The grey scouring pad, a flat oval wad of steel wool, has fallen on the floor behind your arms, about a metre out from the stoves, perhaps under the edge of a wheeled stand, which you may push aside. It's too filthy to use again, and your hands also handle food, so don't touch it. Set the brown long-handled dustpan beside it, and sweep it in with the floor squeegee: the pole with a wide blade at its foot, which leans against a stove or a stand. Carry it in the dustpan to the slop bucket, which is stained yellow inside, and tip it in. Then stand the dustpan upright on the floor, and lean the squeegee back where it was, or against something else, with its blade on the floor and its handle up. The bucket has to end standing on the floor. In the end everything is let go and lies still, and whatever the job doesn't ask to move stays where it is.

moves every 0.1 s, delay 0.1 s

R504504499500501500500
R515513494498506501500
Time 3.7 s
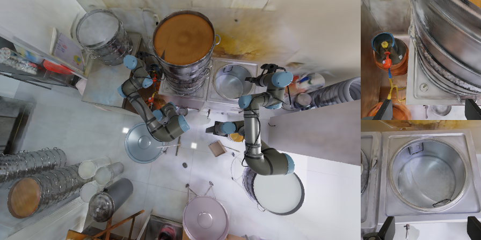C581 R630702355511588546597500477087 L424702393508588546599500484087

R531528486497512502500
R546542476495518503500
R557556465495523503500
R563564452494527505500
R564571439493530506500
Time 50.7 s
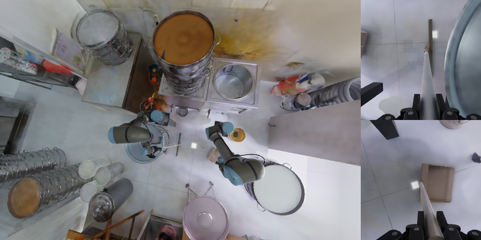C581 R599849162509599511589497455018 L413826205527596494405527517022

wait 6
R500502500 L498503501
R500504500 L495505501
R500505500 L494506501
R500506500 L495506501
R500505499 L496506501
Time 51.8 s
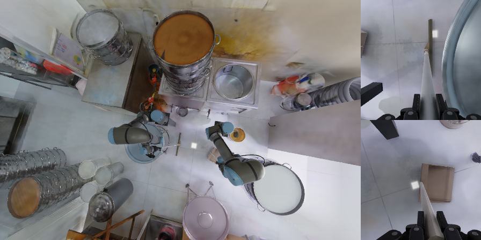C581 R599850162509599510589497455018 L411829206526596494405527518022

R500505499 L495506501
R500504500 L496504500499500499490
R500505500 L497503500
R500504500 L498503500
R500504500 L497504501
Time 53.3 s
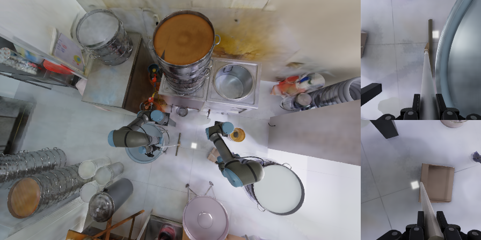C581 R599853162509599510589497455018 L407833207528596494406529518022

R500503500500500501490 L499502500
R500502499 L499501500
R500502500 L498501500
L498502500
hold
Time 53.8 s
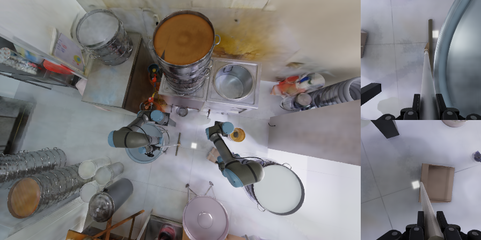C581 R599854162508599510589497455018 L406834207528596494406529518022

hold
hold
hold
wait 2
R500500500500500500527 L501500501499500499524
R500500500500500500527 L500500501499500499524
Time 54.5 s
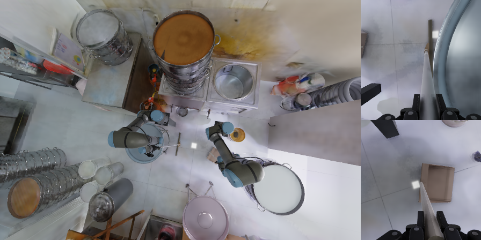C581 R599854162508599510589497455022 L406834207528596493406529517026

R500500500500500500538 L500499501500500499534
R500499500500500500530 L499499500501500500525
R500494500500500500528 L498494500500500500523
R500490500500500500515 L497490500499500500511
R500485500500500500510 L496486500499500500510
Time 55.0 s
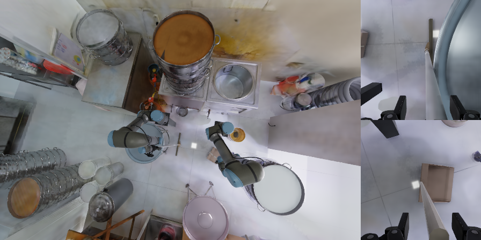C581 R599852162508599510589497455065 L406832207529596494406529517067

R500485501 L496485501
R500484500 L496484501
R500484501 L496484501
R500484500 L496485501
R500484501 L496485501
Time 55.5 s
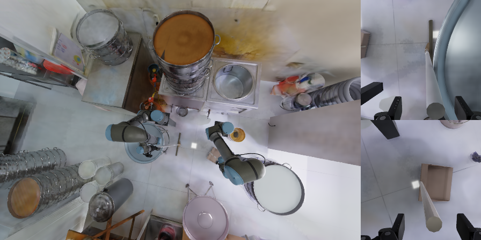C581 R599845162508599510589497455066 L404825208529596494406529517067

R500484500 L496485500
R500484501 L496485500
R500484501 L496485500
R499485501 L496485500
R499484500 L496484500
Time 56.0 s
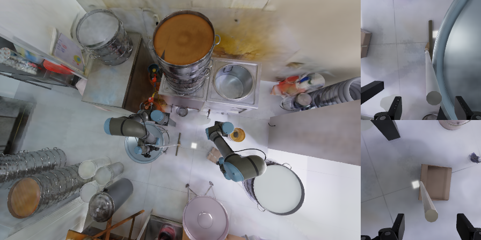C581 R599839162508599510589497455066 L402819208529596494406529517067

R499485500 L496484500
R500490501 L497489500
R500496501 L499495499
hold
hold
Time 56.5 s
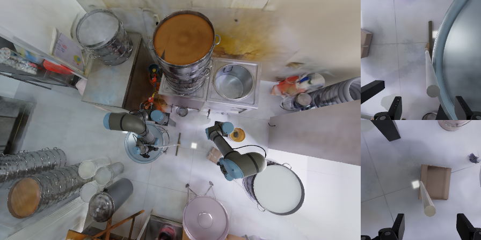C581 R599835162508599510589497455066 L401816208529596494406529517067

hold
hold
hold
hold
hold
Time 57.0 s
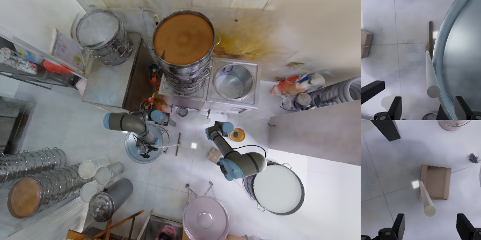C581 R599835162508599510589497455066 L401815208529596493406529517067

hold
hold
hold
hold
hold
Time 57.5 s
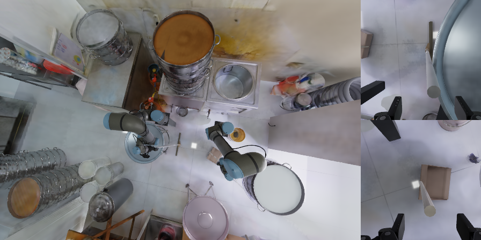C581 R599835162508599510589497455066 L401815208529596493406530517067

done
